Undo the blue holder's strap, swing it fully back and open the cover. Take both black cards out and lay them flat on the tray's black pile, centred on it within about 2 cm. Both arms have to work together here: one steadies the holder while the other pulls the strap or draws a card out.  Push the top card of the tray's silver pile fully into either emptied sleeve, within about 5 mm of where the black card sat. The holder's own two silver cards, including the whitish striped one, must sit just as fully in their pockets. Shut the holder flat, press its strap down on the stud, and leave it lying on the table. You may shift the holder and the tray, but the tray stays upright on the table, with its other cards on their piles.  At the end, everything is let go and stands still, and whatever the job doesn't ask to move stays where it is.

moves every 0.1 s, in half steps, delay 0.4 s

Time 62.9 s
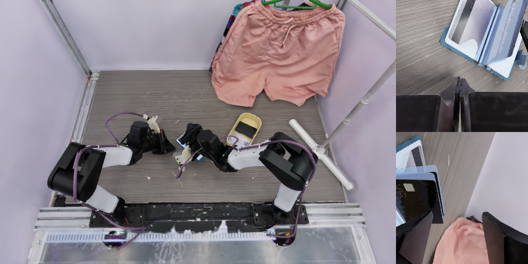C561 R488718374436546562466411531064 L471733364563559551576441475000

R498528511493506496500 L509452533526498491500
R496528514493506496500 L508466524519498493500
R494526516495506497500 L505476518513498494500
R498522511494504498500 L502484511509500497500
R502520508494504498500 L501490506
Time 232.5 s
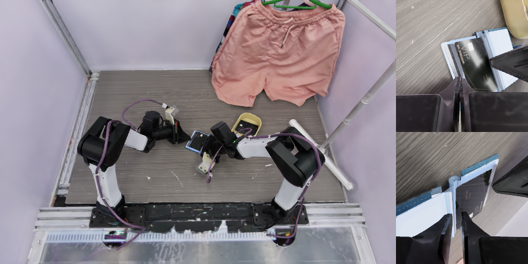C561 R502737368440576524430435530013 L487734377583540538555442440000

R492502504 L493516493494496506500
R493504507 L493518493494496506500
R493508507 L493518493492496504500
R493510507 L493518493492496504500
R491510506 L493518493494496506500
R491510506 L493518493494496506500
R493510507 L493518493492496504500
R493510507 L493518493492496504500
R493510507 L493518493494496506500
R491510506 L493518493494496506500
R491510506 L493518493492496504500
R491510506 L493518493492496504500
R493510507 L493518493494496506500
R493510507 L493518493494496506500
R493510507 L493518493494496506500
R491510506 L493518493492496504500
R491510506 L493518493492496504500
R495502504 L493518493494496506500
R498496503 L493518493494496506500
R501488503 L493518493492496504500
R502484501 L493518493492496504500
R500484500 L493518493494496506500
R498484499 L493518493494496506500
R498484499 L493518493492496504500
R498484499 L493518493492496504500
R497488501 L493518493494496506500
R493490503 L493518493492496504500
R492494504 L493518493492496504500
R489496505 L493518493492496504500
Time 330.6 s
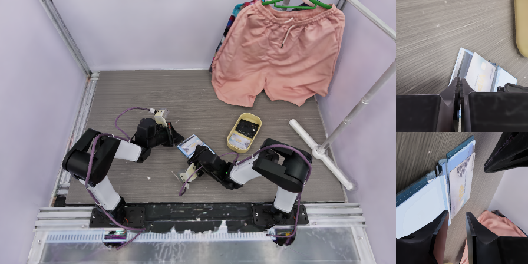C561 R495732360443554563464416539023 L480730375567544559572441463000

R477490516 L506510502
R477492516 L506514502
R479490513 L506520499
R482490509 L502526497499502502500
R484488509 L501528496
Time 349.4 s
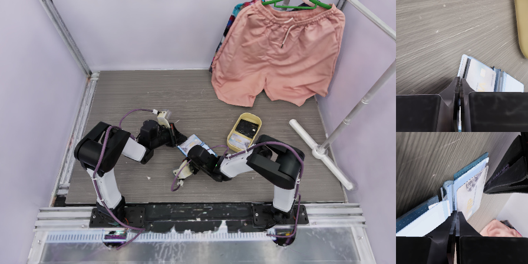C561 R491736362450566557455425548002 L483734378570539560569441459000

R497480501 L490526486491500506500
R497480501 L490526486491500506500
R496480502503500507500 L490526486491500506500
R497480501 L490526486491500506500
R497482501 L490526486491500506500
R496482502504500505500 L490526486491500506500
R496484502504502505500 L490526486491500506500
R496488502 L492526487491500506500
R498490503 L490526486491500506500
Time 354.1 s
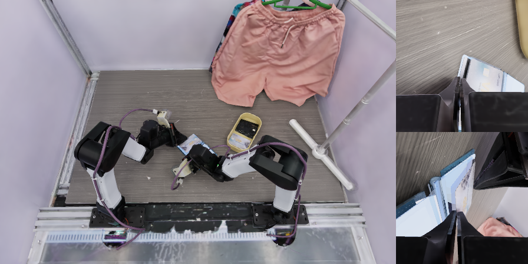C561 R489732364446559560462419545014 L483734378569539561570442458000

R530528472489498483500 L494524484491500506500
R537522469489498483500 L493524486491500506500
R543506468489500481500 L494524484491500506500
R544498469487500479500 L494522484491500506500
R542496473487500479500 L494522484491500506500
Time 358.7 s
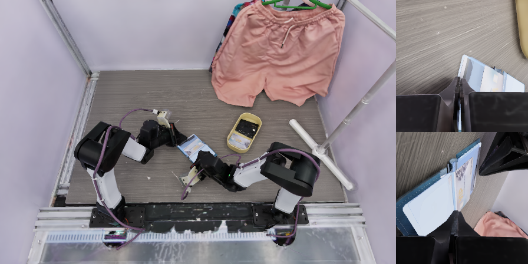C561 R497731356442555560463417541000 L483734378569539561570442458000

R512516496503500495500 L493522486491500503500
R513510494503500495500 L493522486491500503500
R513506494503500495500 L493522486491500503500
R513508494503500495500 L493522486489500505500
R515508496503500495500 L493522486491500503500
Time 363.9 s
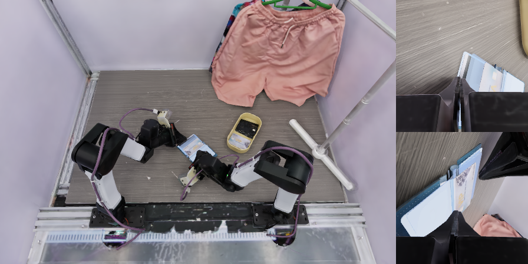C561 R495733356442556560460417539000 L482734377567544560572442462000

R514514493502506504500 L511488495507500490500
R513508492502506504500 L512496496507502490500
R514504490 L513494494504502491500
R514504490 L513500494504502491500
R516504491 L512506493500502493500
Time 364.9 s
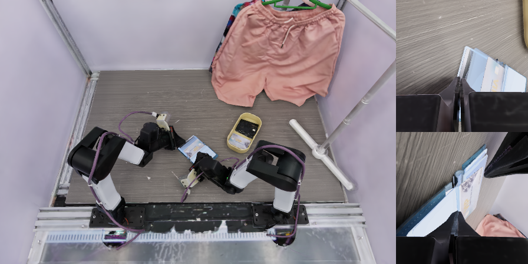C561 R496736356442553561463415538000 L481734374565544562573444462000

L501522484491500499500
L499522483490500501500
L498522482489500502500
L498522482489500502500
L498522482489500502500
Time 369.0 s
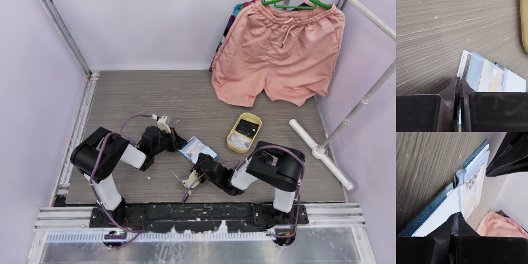C561 R497737355443553562464415539000 L482734373563542565575444463000

L508456510502500489500
L510456514506500487500
L512454515507500486500
L512454515508500484500
L512454515507500486500
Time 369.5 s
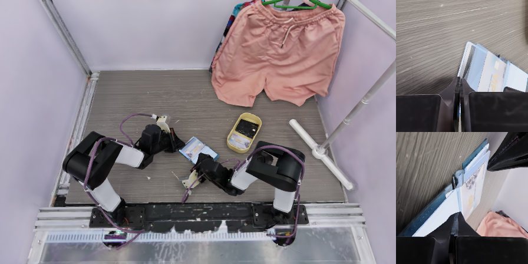C561 R497737355443553562464415539000 L480734370560550562578445469000

L513456513509500487500
L516456513512502486500
L515458517513502487500
L512462518512500489500
L512468518513500492500
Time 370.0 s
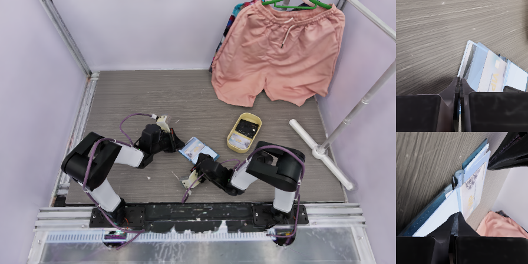C561 R497737355443553562464415539000 L480734370560551562578445470000

L509472516512500493500
L504480515509500497500
L501486513507498497500
L501492510
L497498508
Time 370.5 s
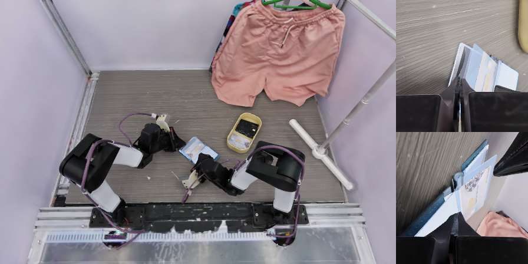C561 R497737355443553562463415539000 L482730370563547561575441468000

L495502504
L496504502
L494506501
L494506501
L494506501
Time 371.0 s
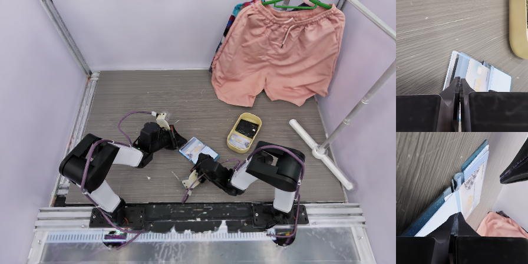C561 R497737355443553562463415539000 L483728371565544562573441466000

L494506501
L497506501
L497506501
L498504499
L498504499
L505506489499496502500
L512508479
L515508469499494502500
L517510463499494502500
L508508469
L502504482
L497510491
L498518489
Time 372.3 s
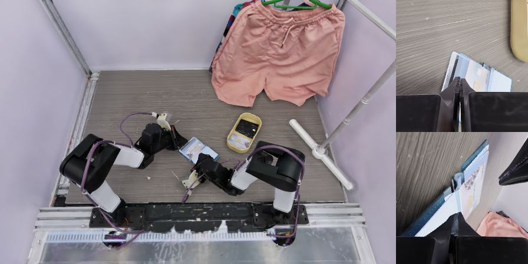C561 R497737355443553562463415539000 L484728371562544564575442468000

L499528487
L498536484
L499538483
L498536482
L498530484
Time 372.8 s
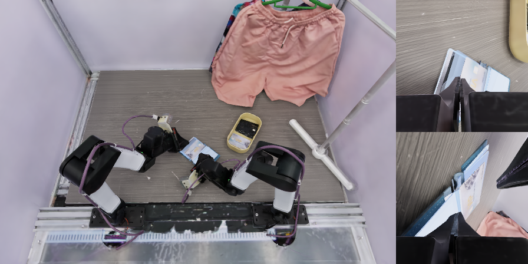C561 R497737355443553562463415539000 L485728370561543567575442469000

L499530483
L499534483
L498536482
L498538482495502504500
L496536478494502506500
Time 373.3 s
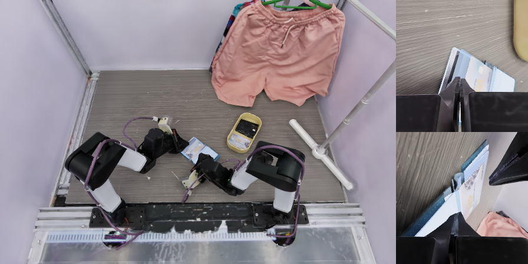C561 R497737355443553562463415539000 L485731370561543567575442469000

L496532478492502504500
L495534475491502506500
L495532475491504506500
L495532475491504506500
L494532477491504506500
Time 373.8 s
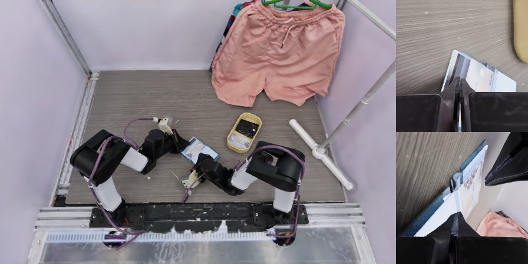C561 R497737355442553562464415539000 L485732371561540568574441468000

L496532478490502508500
L494532479490502508500
L494530479490502508500
L492530483488502507500
L492530483488502507500
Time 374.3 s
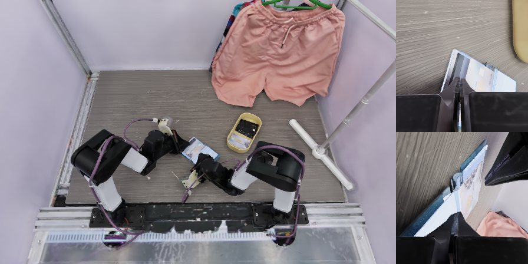C561 R497737355442553562464415539000 L485732370561539569574441468000

L492530483488502507500
L494526484490502508500
L494526484490502508500
L494526484490502508500
L493524486491502506500
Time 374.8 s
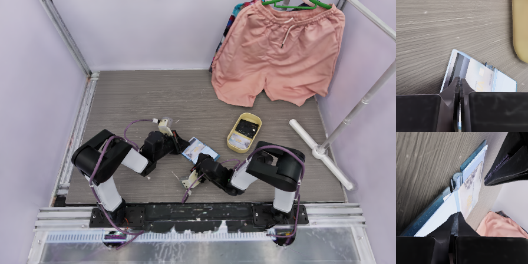C561 R497737355442553562463415538000 L485732370561539569574441468000

L493524486491502506500
L493524486491502506500
L494524484491502506500
L493524486491502506500
L493524486491502506500
L493524486491502506500
L494524484491502506500
R496500502500496500500 L493524486491502506500
R494500506500494500500 L493524486491502506500
R490500508500490500500 L493524486491502506500
R484498509500488500500 L493524486491502506500
R482498512499488502500 L493524486491502506500
R479498513499486502500 L493524486491502506500
R478498514499486502500 L493524486491502506500
R476498515499486502500 L493524486491502506500
R477500513498490503500 L493524486491502506500
R479500510498492503500 L493524486491502506500
R480500508498494503500 L493524486491502506500
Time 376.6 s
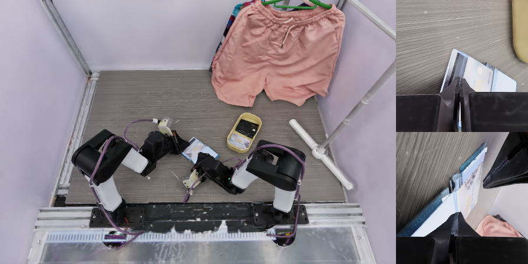C561 R496736356440553560461415536000 L485732370561539569574441468000

R482500505498494503500 L493524486491502506500
R484500506498494503500 L493524486491502506500
R484500506498494503500 L493524486491502506500
R485500504499494502500 L493524486491502506500
R486500503 L493524486491502506500
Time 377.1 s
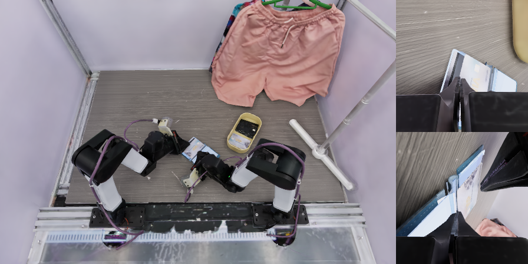C561 R495736357439553558460415535000 L485732370561539569574441468000

R487500501 L493524486491502506500
R489500502 L494524487491502506500
R490500501 L493524486491502506500
R491500499 L494524487491502506500
R494500498 L494524487491502506500
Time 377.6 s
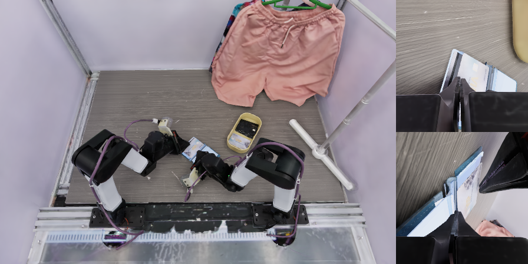C561 R495736358438553558460415534000 L486732370561539569574441468000

R494500498 L494524487491502506500
R494500498 L494524487491502506500
R494500498 L494524487491502506500
R494500498 L493524486491502506500
R494500498 L493524486491502506500
R494500498 L494524487491502506500
R494500498 L493524486490502508500
R494500498 L494524487491502506500
R494500498 L493524486491502506500
R503494495 L493504488491502506500
R511486491 L495484489491502506500
R512488489 L495486489491502506500
R518464488 L498466496494500506500
R523440487 L503446507
R527428489 L506436513
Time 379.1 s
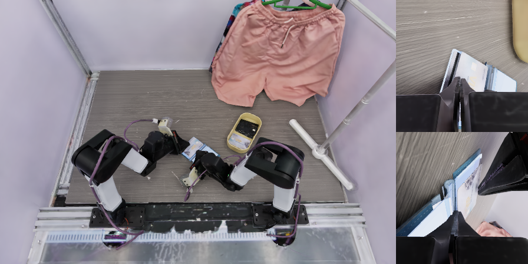C561 R494736358437553557460415534000 L485732370561539569574441468000

R530432494 L506430521507498497500
R532468495501506496500 L511430531513498492500
R529496496498506492500 L514430536519498489500
R524502497500506493500 L517428540521498487500
R519496501502506497500 L518428541523498487500
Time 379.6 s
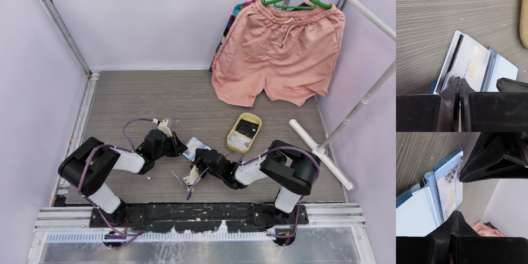C561 R494728357434551554461414534000 L483732365558551563578443474000

R517490504503506499500 L518428541523498487500
R515486503504506501500 L518428541524498485500
R514486504504506501500 L518430541524498485500
R512488503504506501500 L518430541524498485500
R513498502 L518436538523498487500
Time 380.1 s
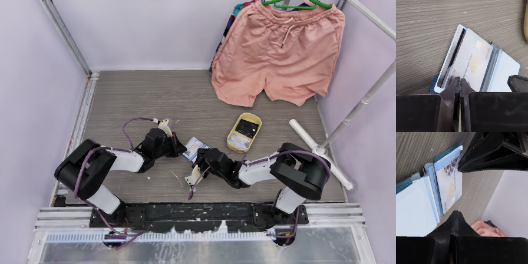C561 R496727356435555553459416536000 L483733364557555561579444476000

R512508501 L515448532519498489500
R511510498 L510466521516498491500
R507510497 L506482513511498495500
R502506497 L502490508507500497500
hold
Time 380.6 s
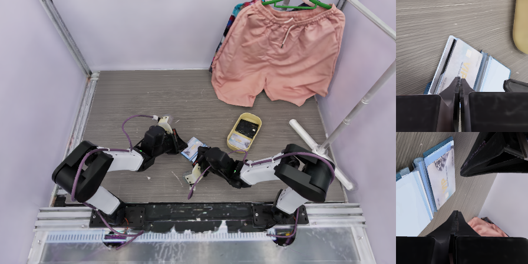C561 R497724357436553556460415535000 L485726367559549564577443473000

L497504501
L499506497
L498508496
L498508496
L498508496
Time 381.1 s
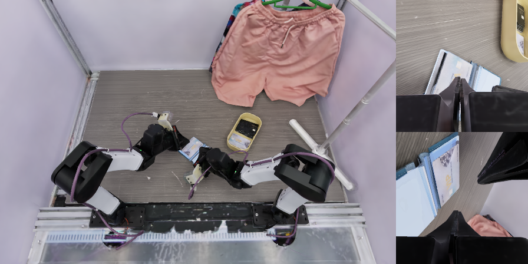C561 R498725357437553556460415535000 L486723369561544566575442469000

L498508496
L498508496
L498508496
L498508496
L471508500
L443508503
R498502503493500496514 L417510505
R496502507489500491511 L408504501
R493502507487498487510 L420500495498508499500
R481490518480498480516 L426502489498510499500
R476488525473498472516 L429506484497512498500
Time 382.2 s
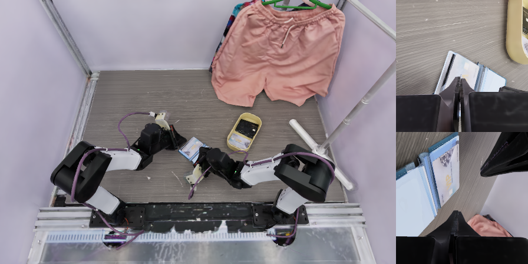C561 R498726357437554556459416535001 L478725371558545568577443473000

R481490518477498477512 L456508480496514499500
R489508512471496471518 L471508478494514498500
R501530503463496461518 L484506477495516497500
R499532509457496452530 L493504478495514497500
R491518513456496454518 L495502482497510498500
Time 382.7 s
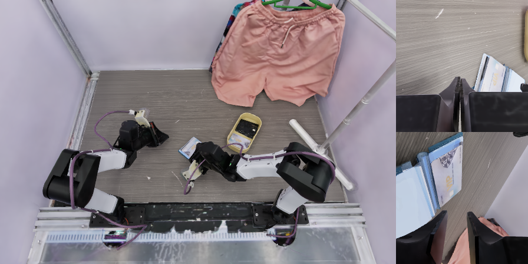C561 R495724359443564552452423541027 L462724374555544571578443474000

R498518506456494454528 L505500482497508498500
R508528498454494450517 L508500484497508498500
R513534494453494447512 L508500484497506498500
R513536494453494447500 L507500486497506498500
R518528488463494458500 L506500487497506498500
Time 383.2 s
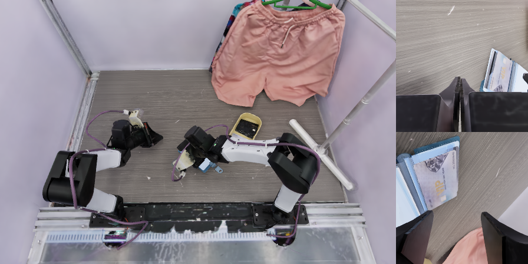C561 R491724364457581539439442553063 L457725374558544569577443472000

R523526484465494462500 L504502491
R525522481466494465500 L503504492
R515516488467494466500 L501504496
R512518493469496467500
R518518488467496466500
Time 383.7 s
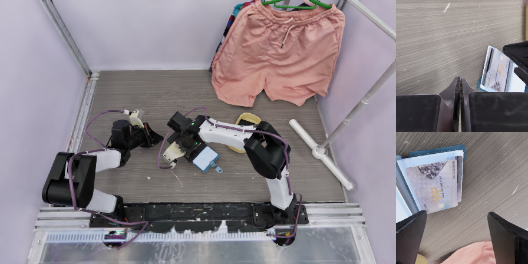C561 R488728367478595520428470563077 L458724372560544567576442471000

R520514484473496472500
R523510484475496476500
R525508481477496480500
R520502484481496485500
R518502488483496489500
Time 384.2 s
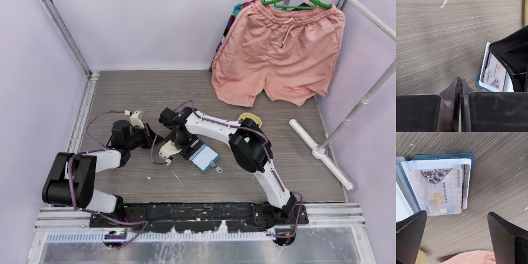C561 R487732368494600508425490565077 L458724372561545566575441470000

R518502488487496491500
R514500490487496494500
R512500493489496495500
R509500494491496496500
R508502496495496497500
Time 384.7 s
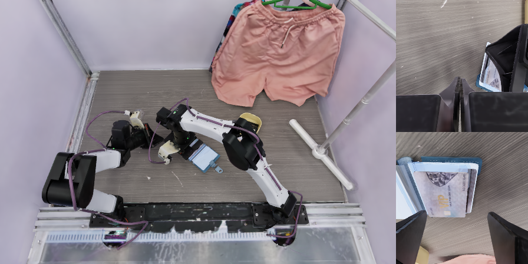C561 R488733367501600501425500566077 L458725371561545566575441470000

R504502493
R501500496
hold
hold
hold
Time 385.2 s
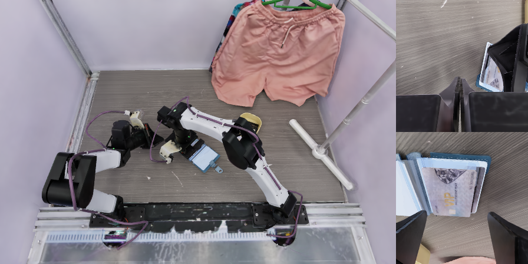C561 R489733367504600497424505564077 L458725371561545566575441470000

R498510499498502499500
R498518499
R498518499
R497520501
R497520501498502499500
R497522501
R497526501
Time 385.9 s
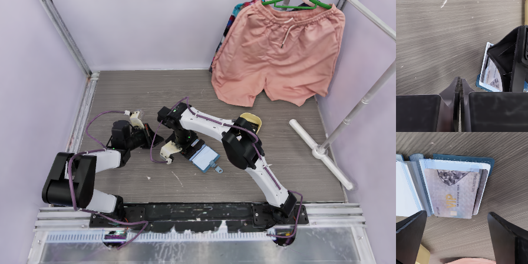C561 R490734366505600496423506564077 L458725371561545566575441470000

R496524502498504499500
R497522505
R498518503
R497510505
R495508504
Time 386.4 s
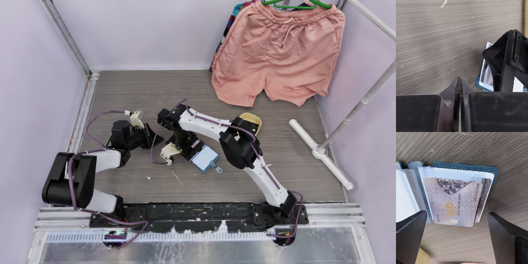C561 R490737366506600494423508564077 L458725371561545566575441470000

R497508505
R495508504
R495508504
R495508504
R497508505
R498508503
R499508502
R499508502
R501508503
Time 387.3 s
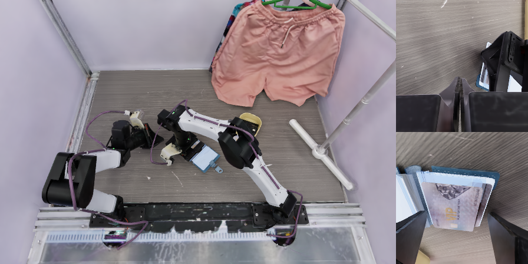C561 R490738366507600494424509564077 L458725371561545566575441470000

R501508503
R501506503
R499506502
R500506500
R502506501
R502506501
R502506501
R502506501501498498495
R502506501501498498495
R502506501501500498494
R504506498499500497494
R505506496499498497495
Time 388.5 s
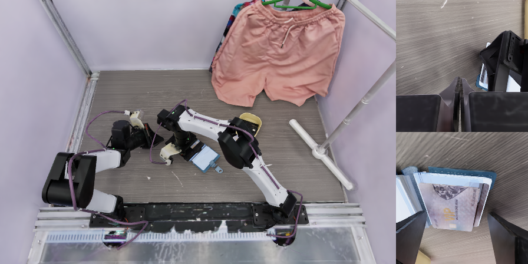C561 R490738366506600494425509565077 L458724372561545566575441470000

R507506497498498496494
R508504496498498496494
R508504496498498496495
R508504496498500496494
R509504494498500496507
